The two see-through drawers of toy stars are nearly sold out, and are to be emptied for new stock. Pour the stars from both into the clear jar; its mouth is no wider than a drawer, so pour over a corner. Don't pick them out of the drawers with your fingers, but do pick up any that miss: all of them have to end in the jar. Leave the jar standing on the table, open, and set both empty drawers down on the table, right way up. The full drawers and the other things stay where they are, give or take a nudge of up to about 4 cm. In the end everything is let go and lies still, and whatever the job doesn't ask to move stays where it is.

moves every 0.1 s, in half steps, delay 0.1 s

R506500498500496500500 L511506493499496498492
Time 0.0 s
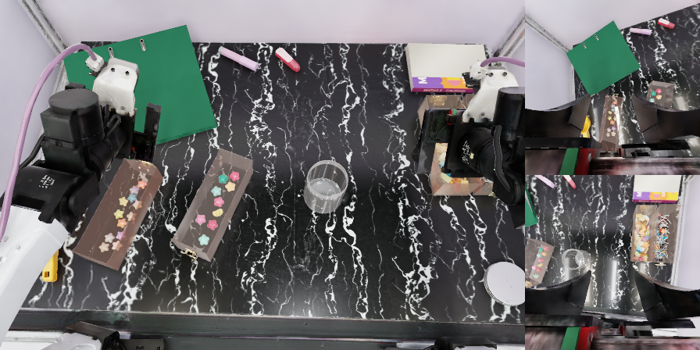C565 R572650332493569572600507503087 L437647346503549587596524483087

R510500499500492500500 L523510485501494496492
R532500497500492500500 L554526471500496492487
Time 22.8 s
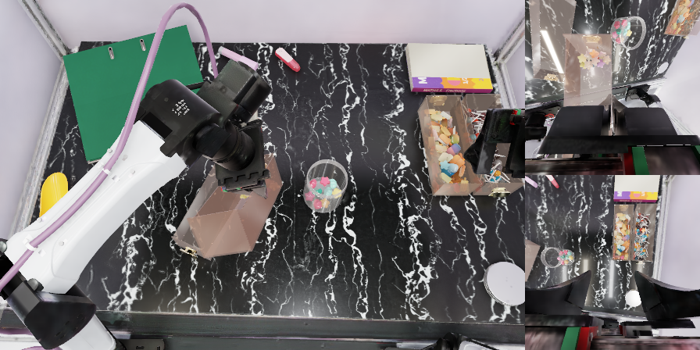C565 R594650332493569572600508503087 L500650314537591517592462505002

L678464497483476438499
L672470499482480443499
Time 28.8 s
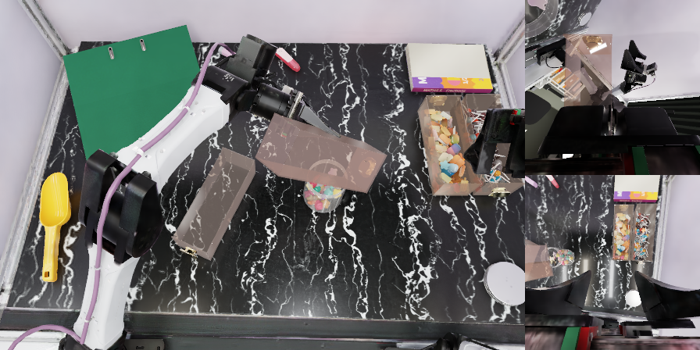C565 R594650332493569572600508503087 L529647337592526469540438568002

L495526495479506499499
L495524495479506499499
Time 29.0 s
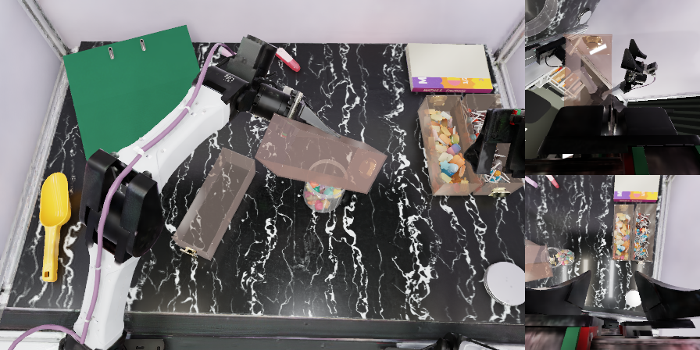C565 R594650332493569572600508503087 L529648337591524467541440569002

L495516497485504500499
L495502497492502500499
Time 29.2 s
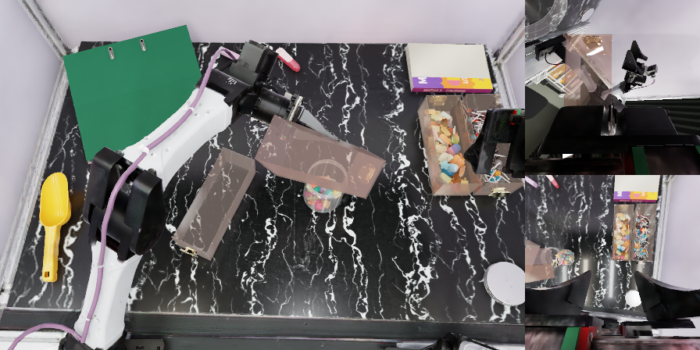C565 R594650332493569572600508503087 L529650336591523465542443571002

L496496499
L498494499
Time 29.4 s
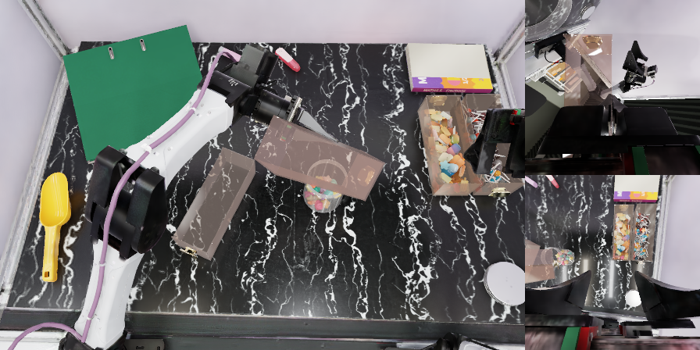C565 R594650332493569572600508503087 L528651336591522464542444572002

L498494499
L499494498
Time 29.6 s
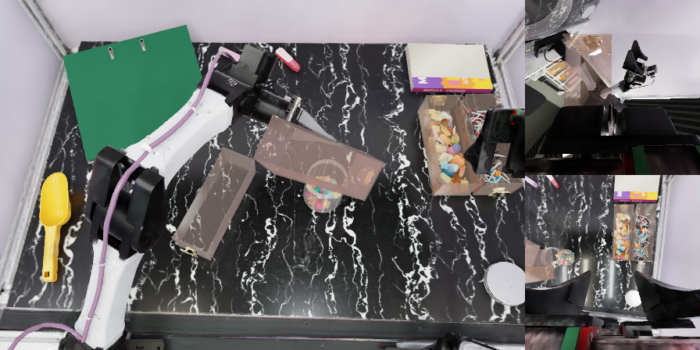C565 R594650332493569572600508503087 L528651336591522464542445572002

L499494498
L500494500
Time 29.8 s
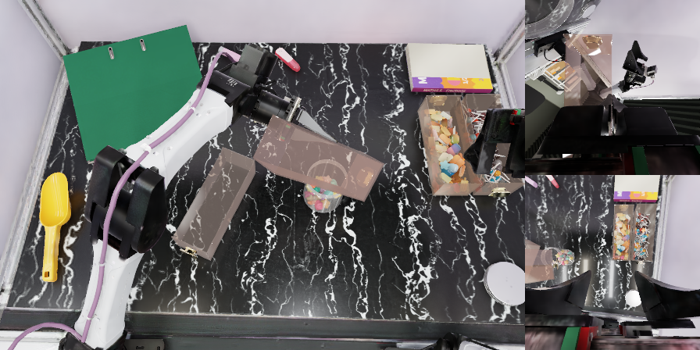C565 R594650332493569572600508503087 L528651336591522464542446573002

L500494500
L500494500
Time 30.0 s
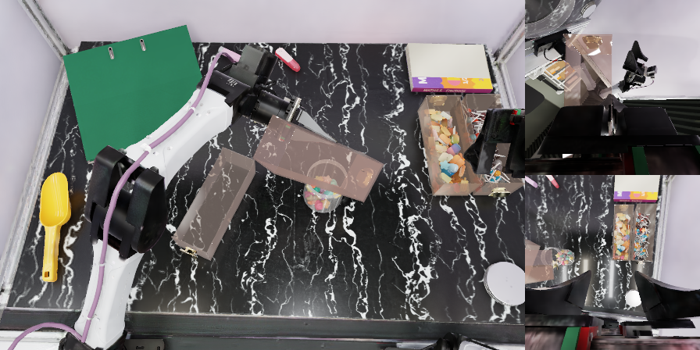C565 R594650332493569572600508503087 L528651336590522463542446573002

L500494500
L500494500
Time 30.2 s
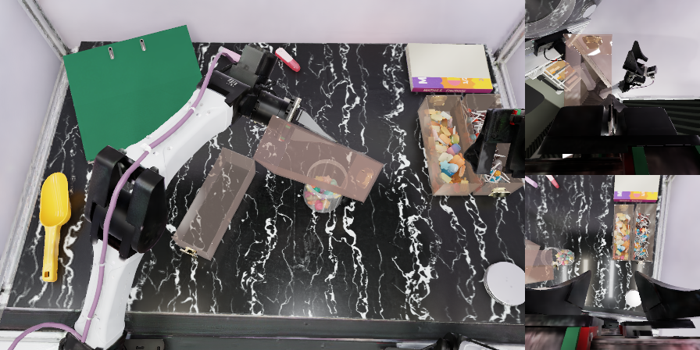C565 R594650332493569572600508503087 L528651336590522463542447573002

L500494500
L501494502
L500494500
L501494502
L501494502
L500494500
L495490497505500505499
L490486492506498509499
L467474494525494516499
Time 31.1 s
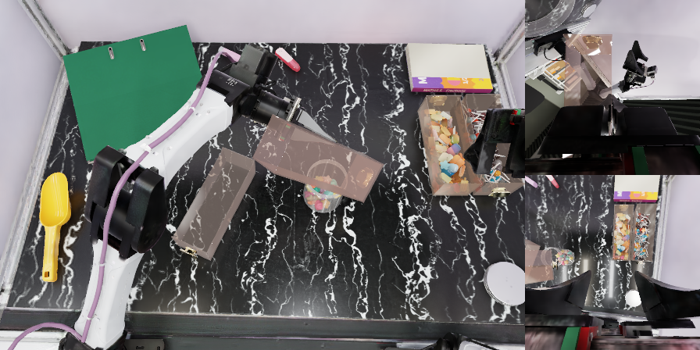C565 R594650332493569572600508503087 L528650336590522463543446572002

L445472496537490523499
L412472497556486532499
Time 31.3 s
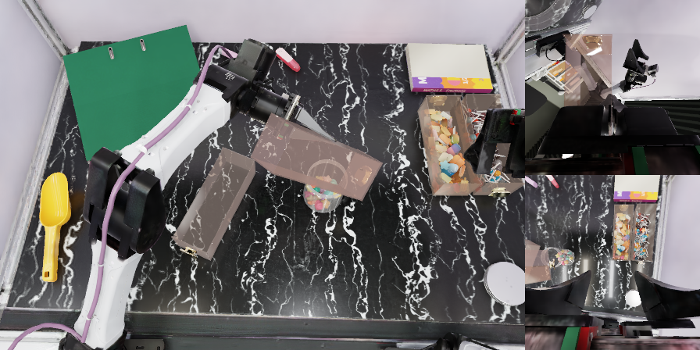C565 R594650332493569572600508503087 L526649336590526465544444571002

L384472494571484539499
L366490487577486545499
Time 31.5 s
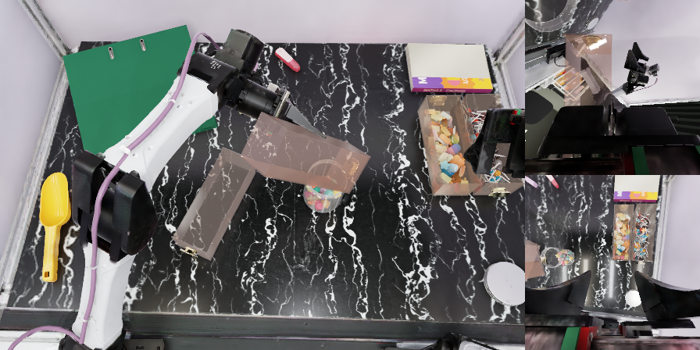C565 R594650332493569572600508503087 L520645336590535473544438565002

L358516481576488552499
L359546484574492559499
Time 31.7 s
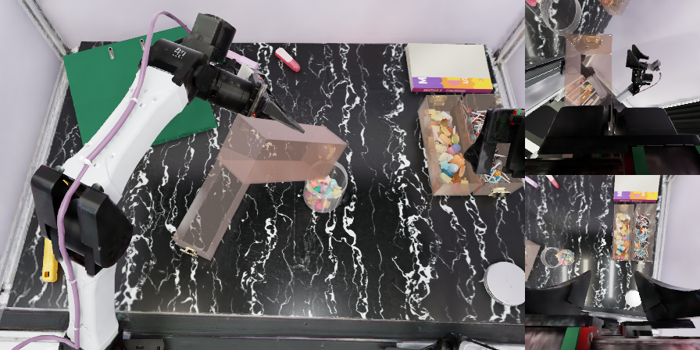C565 R594650332493569572600508503087 L510639335587546486546429553002

L359568493571494564499
L358578503574498565499
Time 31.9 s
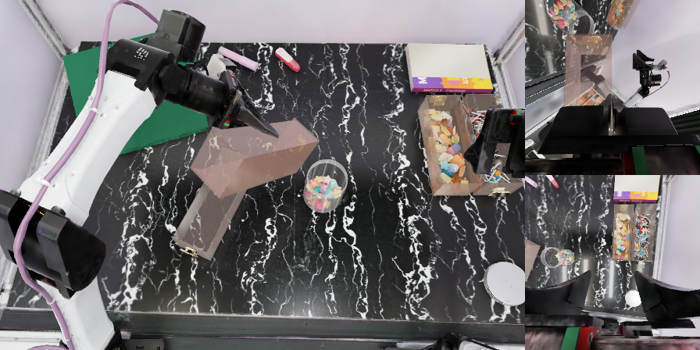C565 R594650332493569572600508503087 L502638333584554495551426544002

L355580508574500565499
L354582511576506564499
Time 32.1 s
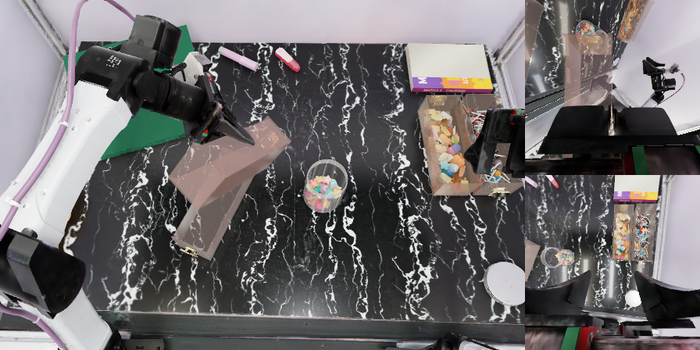C565 R594650332493569572600508503087 L492641332576565507560427533002

L358580518580508565499
L362584525584514564499
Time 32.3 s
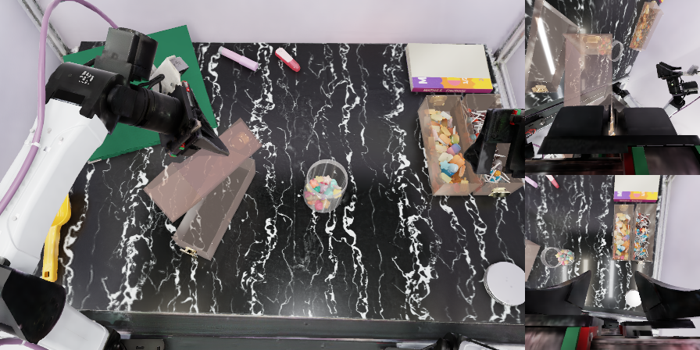C565 R594650332493569572600508503087 L479646330564574520572433519002

L362588533586516566499
L363594537588518565499
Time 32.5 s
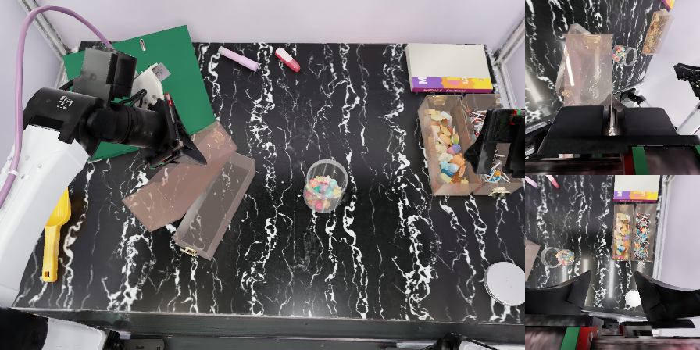C565 R594650332493569572600508503087 L471649328557577529578438509002

L365596543590518565499
L367598544592520564499
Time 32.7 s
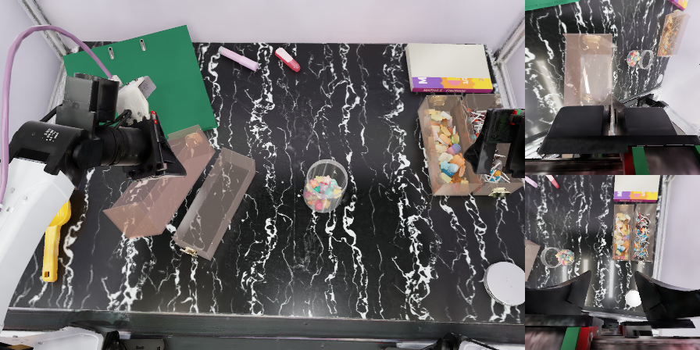C565 R594650332493569572600508503087 L462656327549578540586449496002

L370594548594522564499
L374606540589518561499
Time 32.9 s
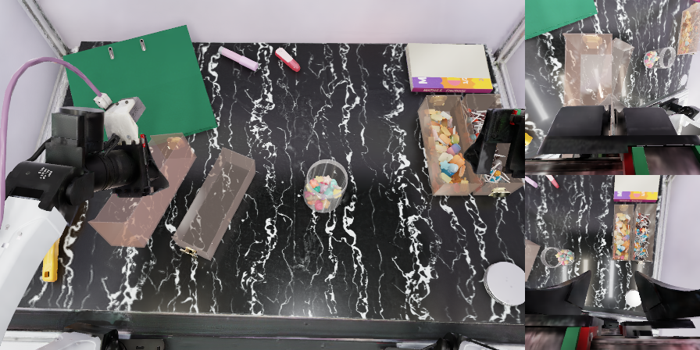C565 R594650332493569572600508503087 L450667325539575554592465481002

L378614533582516558499
L400612527565510549499
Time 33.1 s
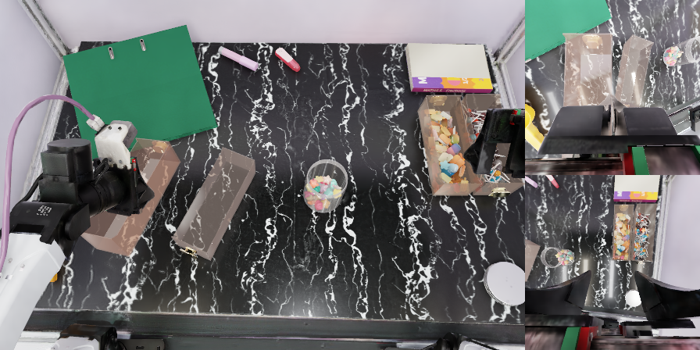C565 R594650332493569572600508503087 L441677323534569564594479473002

L420598526550506540499
L453566532539506529499
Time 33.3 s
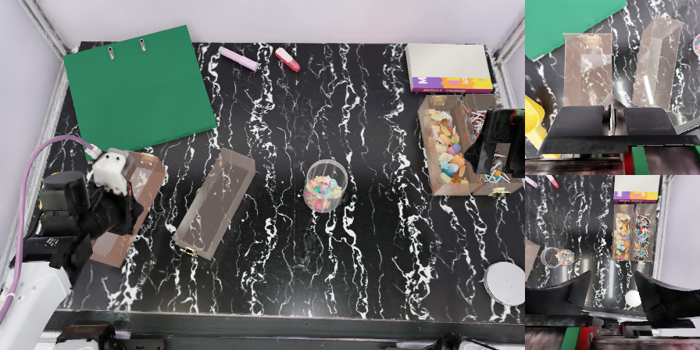C565 R594650332493569572600508503087 L433689321527566570595491471002

L472548533530506519499
L485530529520506513499
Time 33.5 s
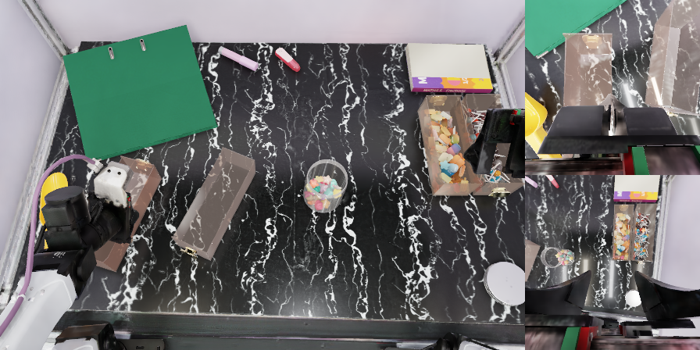C565 R594650332493569572600508503087 L430695320525564572595497470002

L490520523515504510499
L493510519512502507514
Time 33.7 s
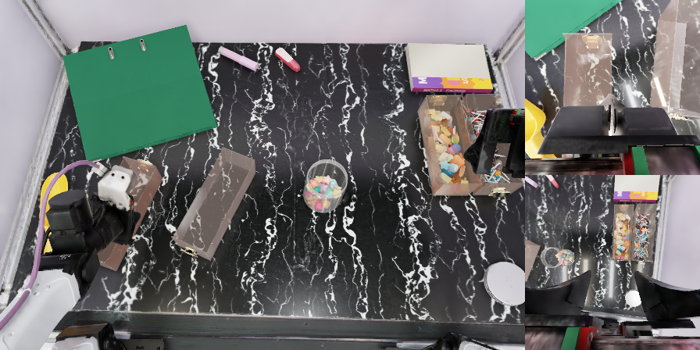C565 R594650332493569572600508503087 L430698322525563574595501467002

L495510512510500506511
L496516499501502504527
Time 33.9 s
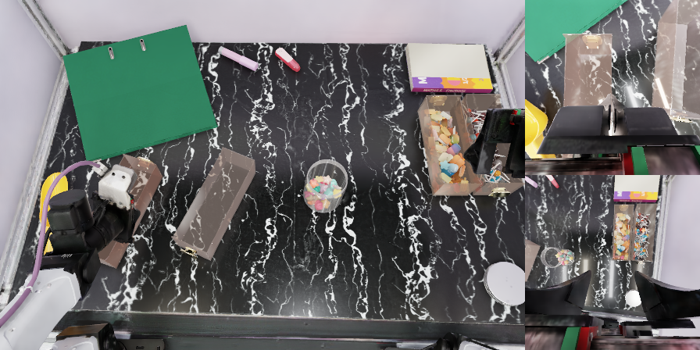C565 R594650332493569572600508503087 L429698323525561575594502467008

L497526482493502504517
L492512471486502504529
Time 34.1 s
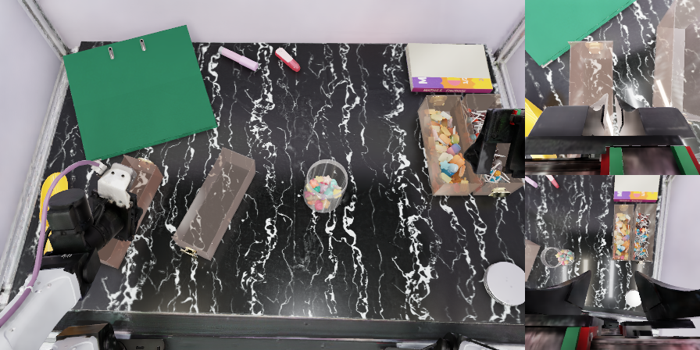C565 R594650332493569572600508503087 L429697324525559576594503466017

L488494464484502502518
L478452471490502503530
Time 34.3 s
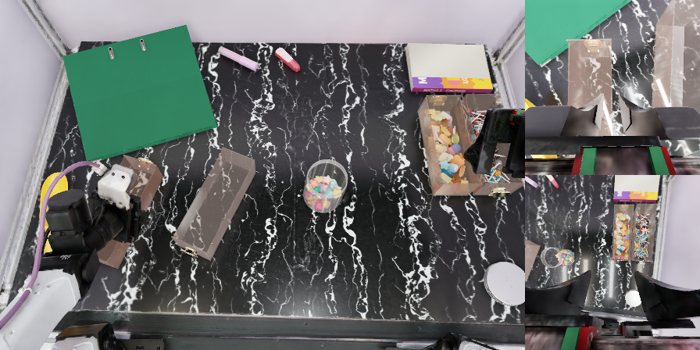C565 R594650332493569572600508503087 L430697323526560576594503466033

L469418484497500503519
L466412491499500502529
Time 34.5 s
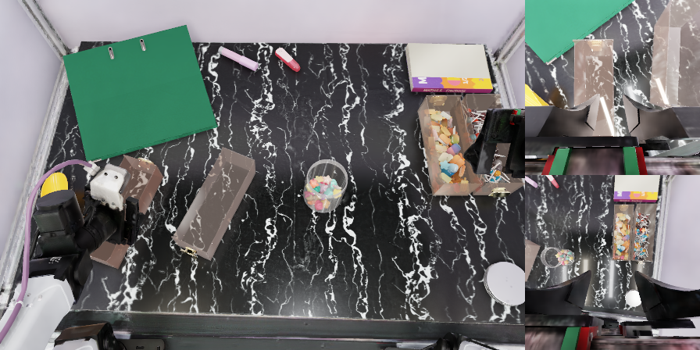C565 R594650332493569572600508503087 L427691321525560576594503466057

L468424490497500503518
L479464485490500501519
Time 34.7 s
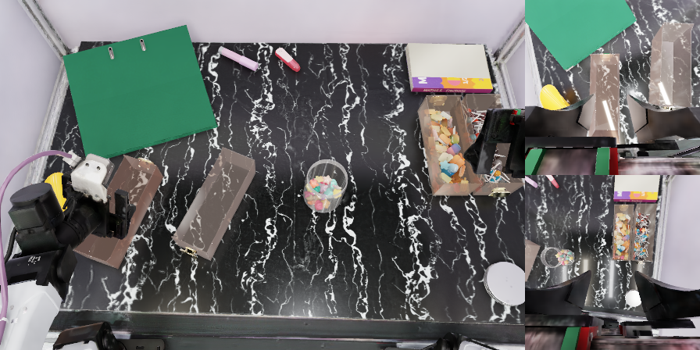C565 R594650332493569572600508503087 L424680322524556580594506468073

L488490485488500501508
L495512489488502501505
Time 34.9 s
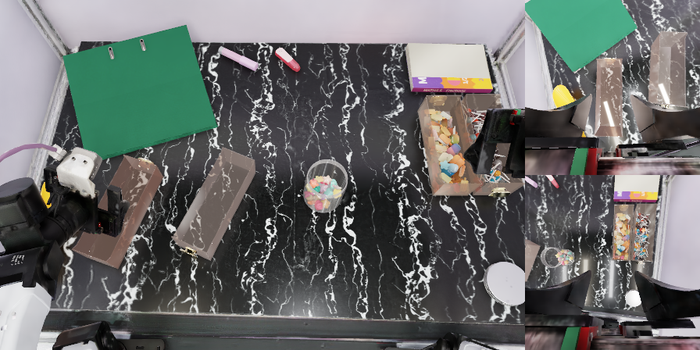C565 R594650332493569572600508503087 L422674322523555580595506468084

L496518493490502501500
L496516499492500502500
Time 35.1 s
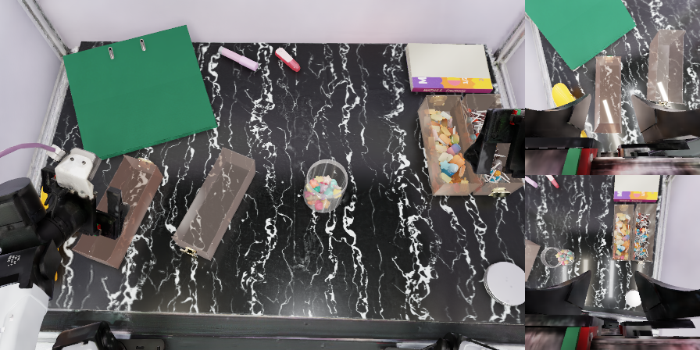C565 R594650332493569572600508503087 L422674320524557579594505467086

L494514502
L495512505
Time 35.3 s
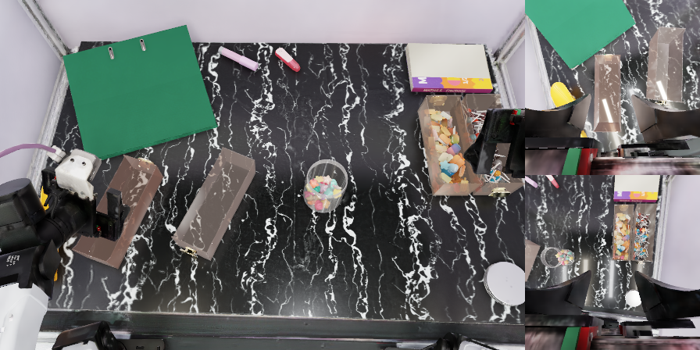C565 R594650332493569572600508503087 L422675320524558578594505467086

L493510506
L493510506
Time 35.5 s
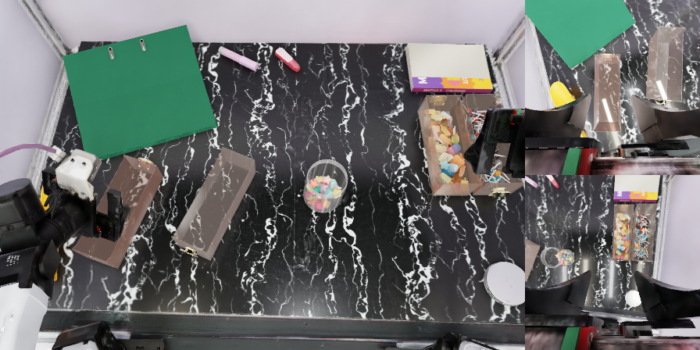C565 R594650332493569572600508503087 L422675320524558578594505467086

L493506506
L493502504
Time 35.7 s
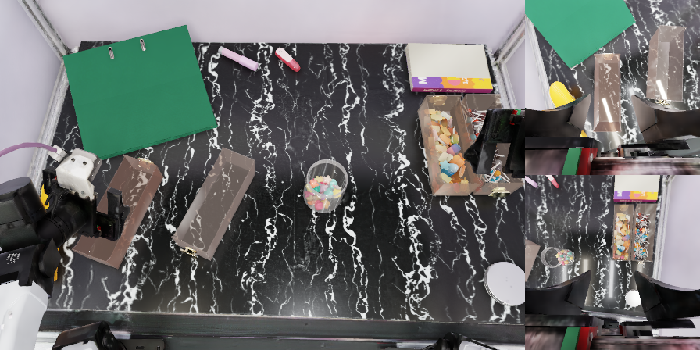C565 R594650332493569572600508503087 L422676320525559577594504467086

L493500504
L495496504
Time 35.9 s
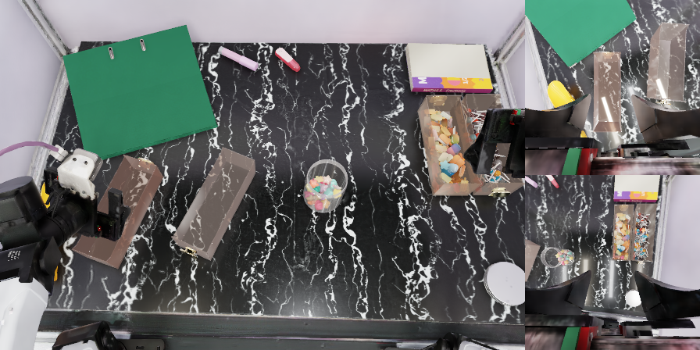C565 R594650332493569572600508503087 L422677320524560576594504467086

L495496504
L497496505
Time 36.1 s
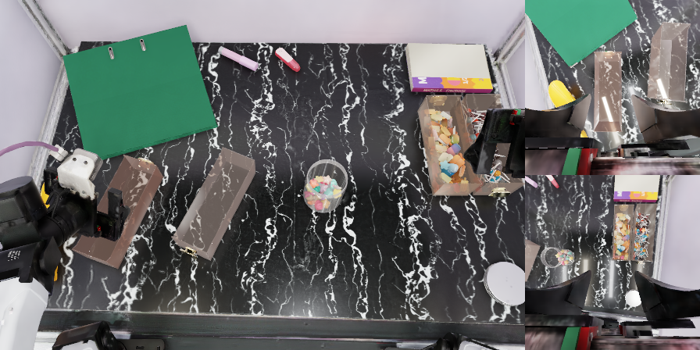C565 R594650332493569572600508503087 L422677320524560576594504467086

L499496504
L501496504
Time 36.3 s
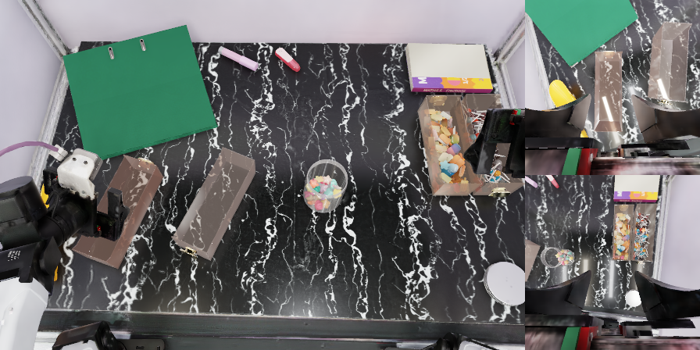C565 R594650332493569572600508503087 L421677320523560576595505468086

L501496502
hold
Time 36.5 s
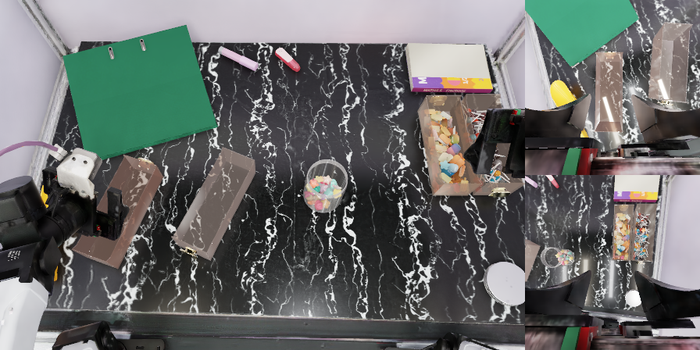C565 R594650332493569572600508503087 L421676320523560577595505468086

hold
hold
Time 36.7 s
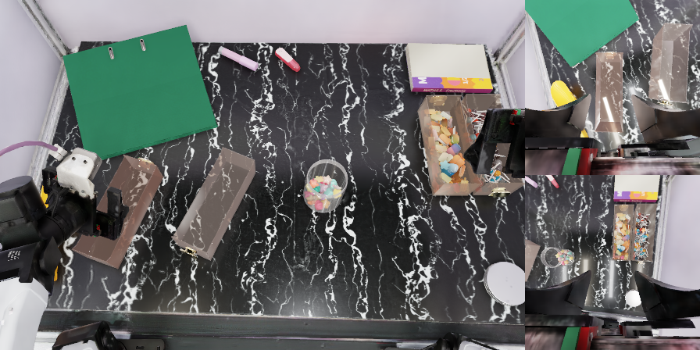C565 R594650332493569572600508503087 L421676320523560577595505468086

hold
hold
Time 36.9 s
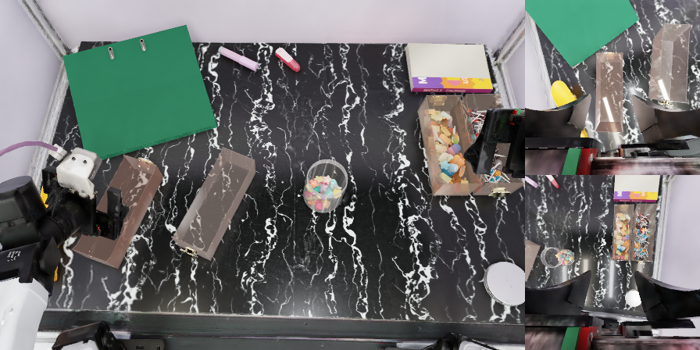C565 R594650332493569572600508503087 L421676320523560577595506468086

hold
hold
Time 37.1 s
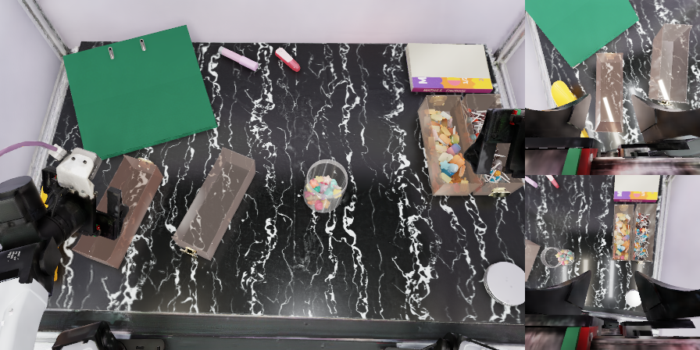C565 R594650332493569572600508503087 L421676320523560577595506468086

hold
hold
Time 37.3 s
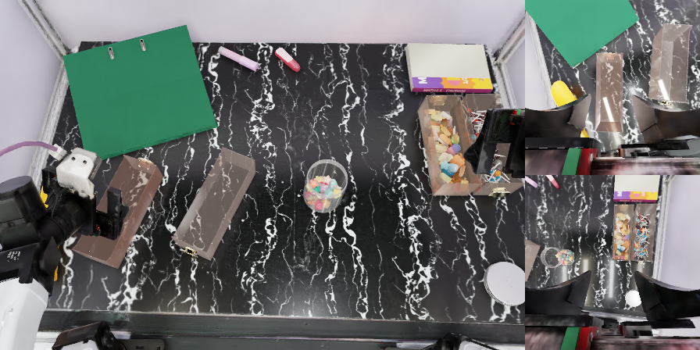C565 R594650332493569572600508503087 L421676320523560577595506468086

hold
hold
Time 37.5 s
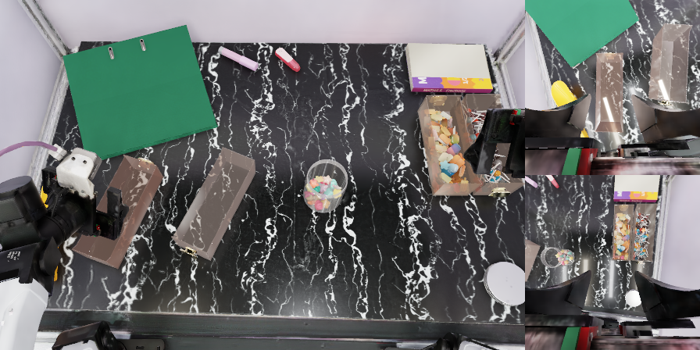C565 R594650332493569572600508503087 L421676320523560577595506468086

hold
hold
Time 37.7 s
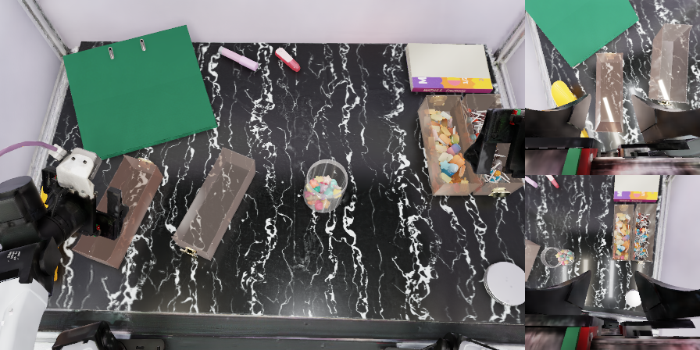C565 R594650332493569572600508503087 L421676320523560577595506468086

done
